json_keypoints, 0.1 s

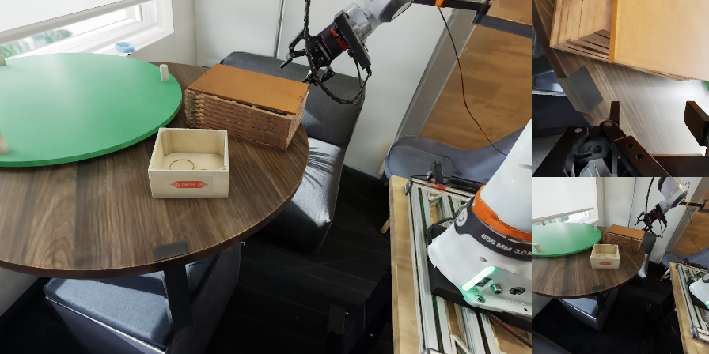R 485 -277 87, 60 40 -69, 71 14 69, 63. Camera 295 485 391, 21 -74 -65, -93 -36 12
{"arm": {"points": [412.9, -325.3, 170.3, 455.6, -282.9, 58.5, 514.0, -271.4, 115.8]}}

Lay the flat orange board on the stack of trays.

{"arm": {"points": [449.5, -303.3, 197.6, 452.3, -279.9, 70.7, 537.7, -266.9, 110.6]}}
